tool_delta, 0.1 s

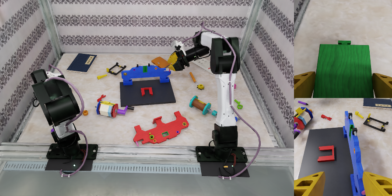R 116 671 955, -88 47 -2, -1 2 100, 44. L -411 743 809, -7 67 74, 100 2 7, 66. Camera 820, 0 69 73, 100 0 0

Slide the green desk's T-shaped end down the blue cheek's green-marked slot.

R512480477492505500500 L506528492502495493459
